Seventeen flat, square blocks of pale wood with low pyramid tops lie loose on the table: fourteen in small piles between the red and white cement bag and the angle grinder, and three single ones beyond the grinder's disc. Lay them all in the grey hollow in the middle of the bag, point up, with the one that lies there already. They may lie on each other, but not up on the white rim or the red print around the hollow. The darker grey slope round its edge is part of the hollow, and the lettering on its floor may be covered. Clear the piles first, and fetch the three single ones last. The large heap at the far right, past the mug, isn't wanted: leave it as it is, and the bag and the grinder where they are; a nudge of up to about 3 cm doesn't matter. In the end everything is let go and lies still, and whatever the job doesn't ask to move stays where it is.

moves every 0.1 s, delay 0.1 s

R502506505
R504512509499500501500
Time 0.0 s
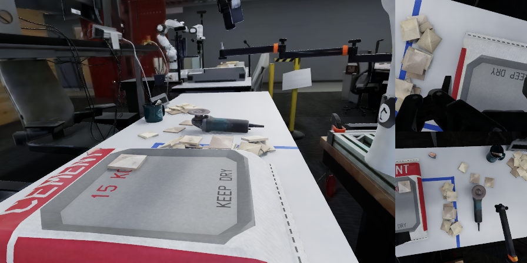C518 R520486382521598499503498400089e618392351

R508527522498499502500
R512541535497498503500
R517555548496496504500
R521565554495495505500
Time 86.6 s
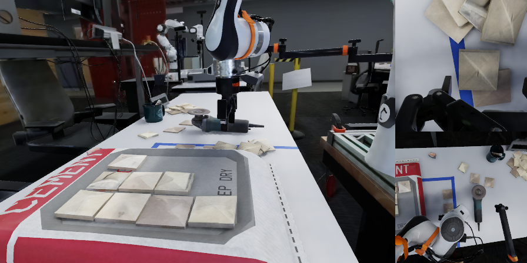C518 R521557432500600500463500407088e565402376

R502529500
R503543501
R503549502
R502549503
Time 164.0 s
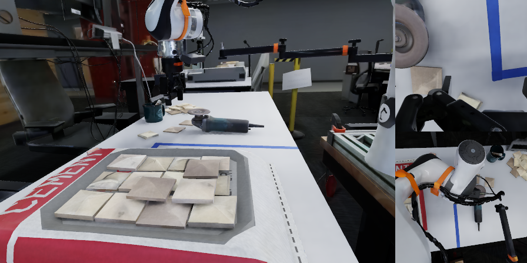C518 R474540464497600504461503408088e547419384

R477540584497501503500
R477544570497500503500
R478547557496499503500
R480545538496499504500
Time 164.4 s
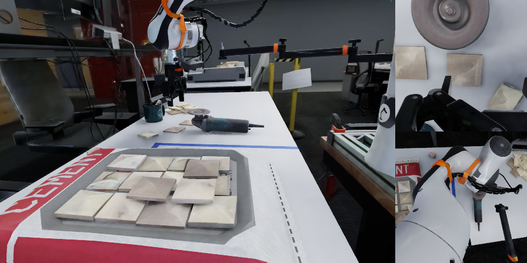C518 R473546487498600505458504409088e543435397

R481540524496499504500
R483530513497498504500
R486520506497498504500
R488513503496498504500
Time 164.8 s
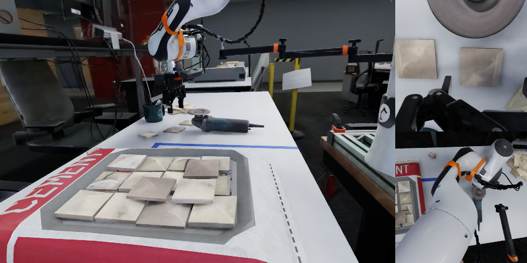C518 R470555494499600505458504409088e541447403

R491510501496499504500
R492510501496499504500
R494512501496499504500
R495512502497499504500
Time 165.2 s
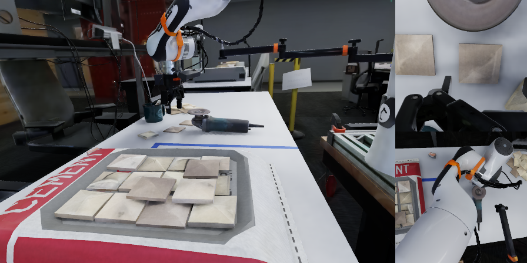C518 R469555494498600504458503409088e541449404

R497509502498499503500
R497504502
R497500500
R498497499
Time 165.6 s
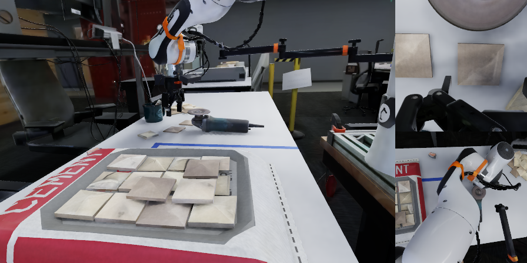C518 R468558495495600501459499409088e542452405

R499497498
R501498498
R502499498
R502499498
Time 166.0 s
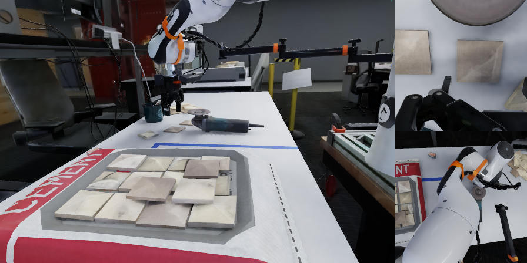C518 R467558495494600501459499409088e541453406

R502499498
R502499498
R502499498
R502499498
R502506499
R502513499
R502528500501501498500
R500542502
R498548504
R495548507
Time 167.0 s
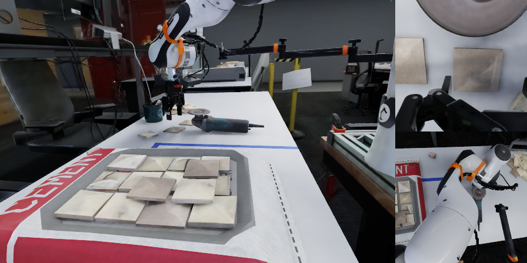C518 R469564493496600500459498409088e541455406

R492538510503501501500
R490528511503501502500
R489516512503502502500
R490508512503502502500
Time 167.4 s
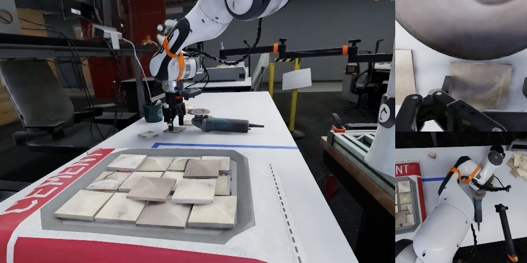C518 R470574492498600500460499408088e540462406

R491504512503503502500
R493504511502503502500
R495504510502503502500
R496505510502503502500
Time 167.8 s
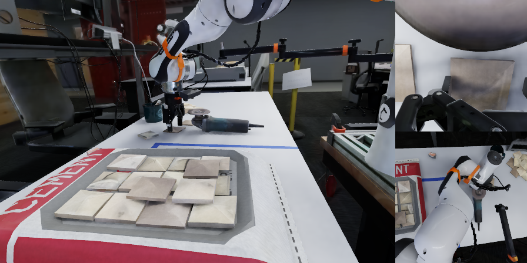C518 R468575493498600501460500408088e540464407

R496505508502502502500
R496504506
R496502504
R497500502
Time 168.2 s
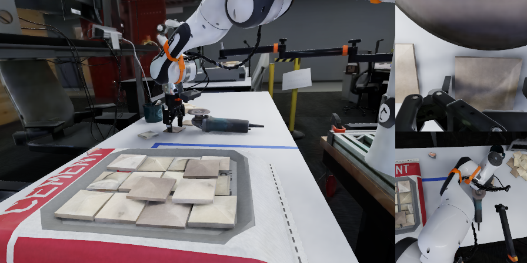C518 R468576495496600502458500409088e540466408

R499498501
R500498500
R502498500
R502499500
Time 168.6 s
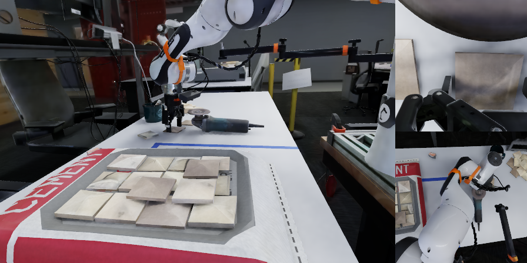C518 R467576495495600502458500409088e540466408

R502499499
R502499499
R501499499
R501499499
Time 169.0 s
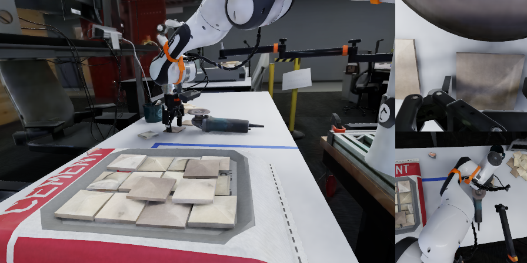C518 R467576496496600503458501409088e540466408

R501499498
R501499498
R501499499499500499460
R501499499499500499460
R501499499499500500462
R501499498499500500471
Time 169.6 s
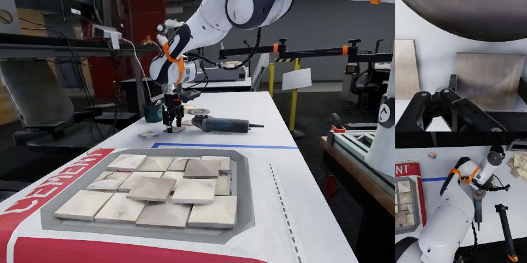C518 R467576496496600503458501409075e540466408

R500500500500500500474
R500500500500500500474
R500500500500500500474
hold
R500493498
R500485495
R501476485
R503469474
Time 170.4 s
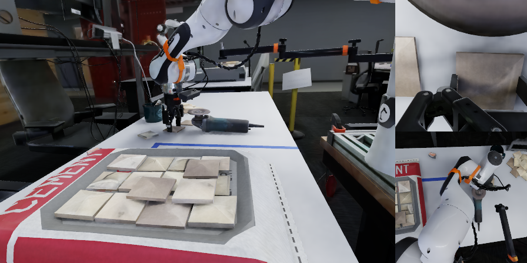C518 R466575496495600503458501409074e540465407

R505472470
R507476469499499499490
R509485476
R510492485
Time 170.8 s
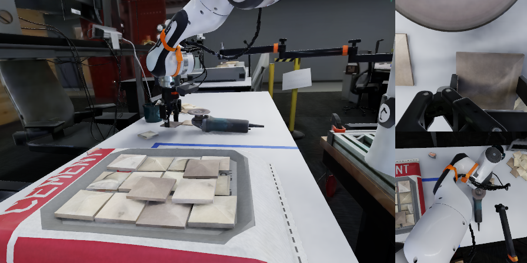C518 R465568490495600503459501409074e539456404

R510497491
R508499495
R506499496
R504498496
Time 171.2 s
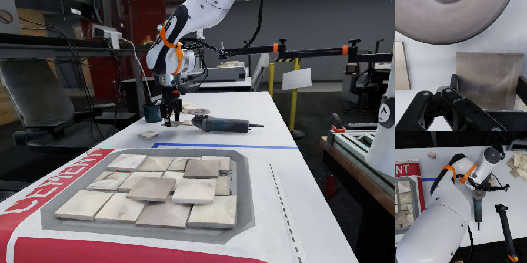C518 R467567488495600502459500409074e539452403

R503497497
R502497498
R501497499
hold
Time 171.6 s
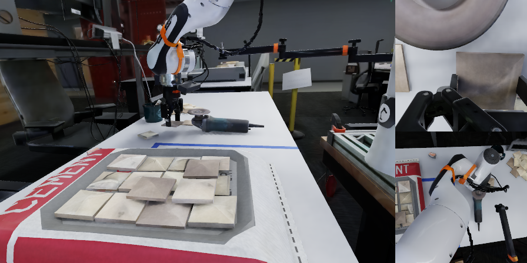C518 R467566487496600502458500409074e539450402

hold
R501501502
R501502502
R500502502
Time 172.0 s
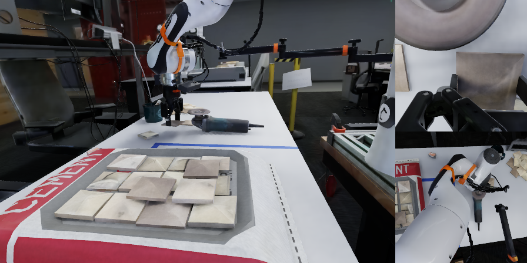C518 R468566487496600502459500409074e539449402

R500501502
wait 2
R498501501
R498501500
R499499495
R499496489
R501490475500499500490
R503483461
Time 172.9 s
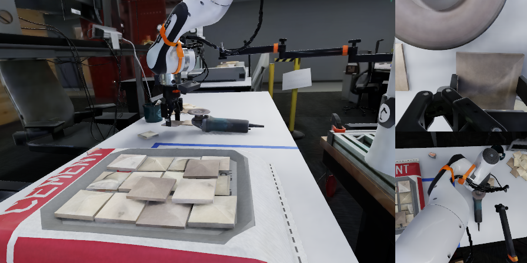C518 R467566486496600503460501408074e539448401

R507475439499498500490
R511469423499497500490
R515467409499496500490
R520467400499496499490
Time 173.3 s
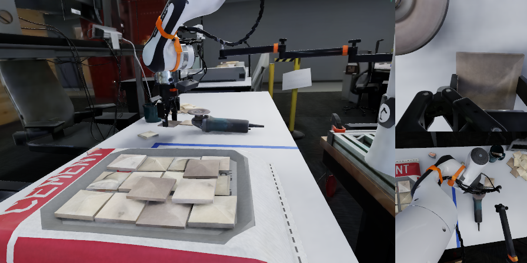C518 R466562472495600504464502407074e539438394

R523470396499496499490
R525472395499496499490
R525475396499496499490
R524477398499496500490
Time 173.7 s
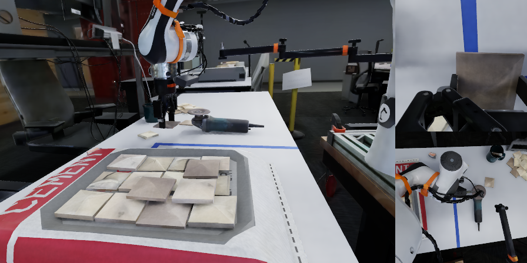C518 R468555445495600503470501405074e543421380

R522479399500496500490
R520480400500496500490
R519483400500496501490
R518484401500496501490
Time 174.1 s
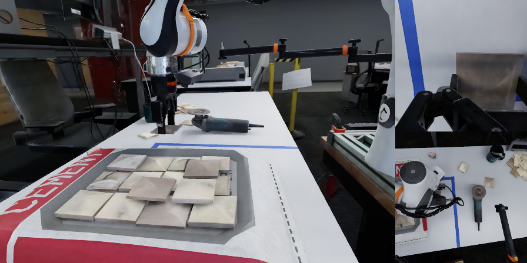C518 R472551416496600502476501403074e550410368

R517487402500496501490
R516490403500497501490
R514494408500497501490
R513497414
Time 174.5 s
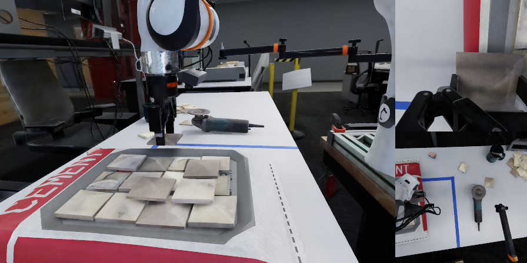C518 R475550387496600502483502402074e556404358

R511502428500499501490
R509507441
R506510462
R503511477
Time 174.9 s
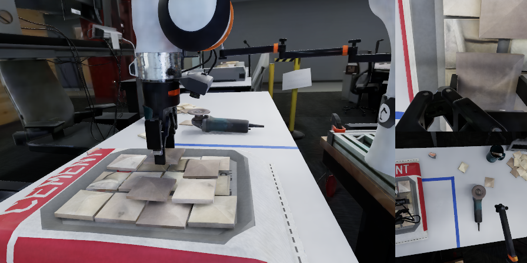C518 R478551364496600502486501401074e559402352

R501508490
R498506496
R497504498
R497503497
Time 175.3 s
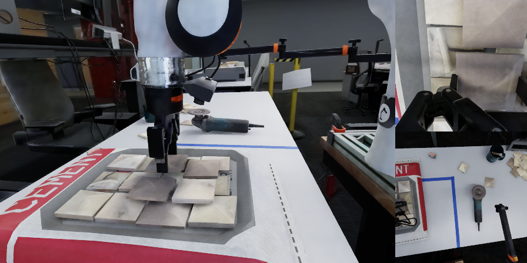C518 R479553361495600502486501401074e558402351

R497502497
R497502497
R497502498
R497502499
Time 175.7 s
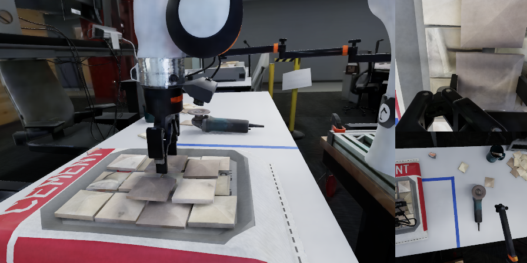C518 R479553360495600502485501401074e558402351

R498501500
R498501501
R498500502
R497500502
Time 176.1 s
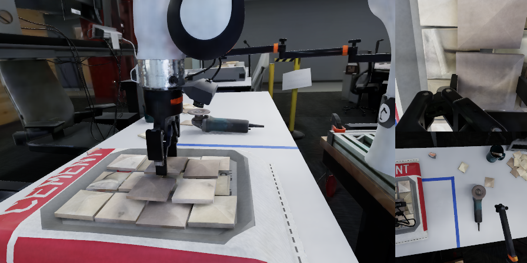C518 R479554360495600502484501401074e558402351

R498499501
hold
hold
hold
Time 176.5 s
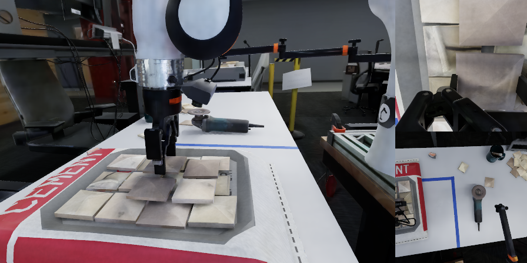C518 R479554360495600502484501401074e558402351

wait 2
R501500500499499500515
R501500500499499500515
R499494504499499500515
R498488508500499500508
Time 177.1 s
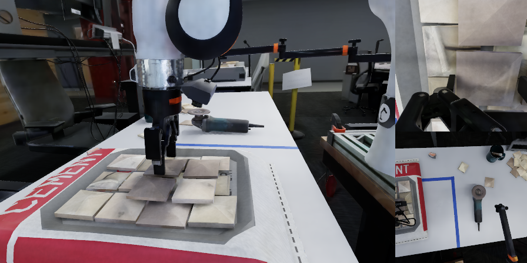C518 R478554360495600502484501401084e558402351

R492483526500502500500
R489479543500503500500
R484480564500506500500
R481482578501509501500
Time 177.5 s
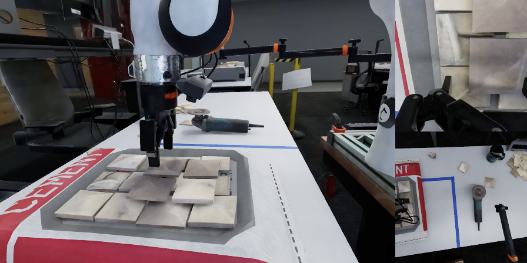C518 R475551367493600503481501402088e557402353

R479487583501511501500
R476494583500512501500
R474502581500513501500
R471507581500514501500
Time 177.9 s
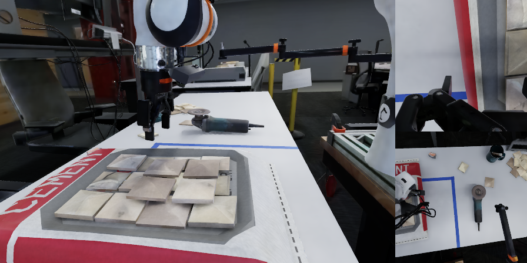C518 R469546393491599506469503405088e556404360

R470510581500515502500
R468511581500515502500
R468511582500515502500
R467511582500516502500
